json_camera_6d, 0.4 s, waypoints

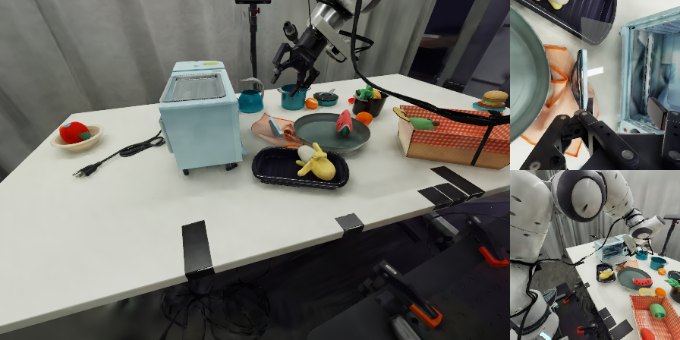R 83 -245 626, -54 77 33, -80 -35 -49, 70. Camera 375, -3 -78 -62
{"arm": {"position": [0.083, -0.245, 0.626], "rotation": [0.261, 0.526, -0.810, -0.800, -0.352, -0.486], "gripper": 0.070}}

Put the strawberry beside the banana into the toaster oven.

{"arm": {"position": [0.243, -0.243, 0.630], "rotation": [0.125, 0.560, -0.819, -0.925, -0.233, -0.300], "gripper": 0.071}}
